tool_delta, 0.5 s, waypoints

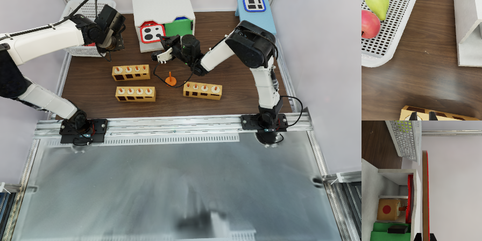R -87 603 661, -71 5 71, -4 -100 4, 5. L -295 574 600, -18 74 64, 97 2 25, 9. Camera 746, 0 92 39, 100 0 0

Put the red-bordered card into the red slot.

R501469517497505500495 L500500500500500500499
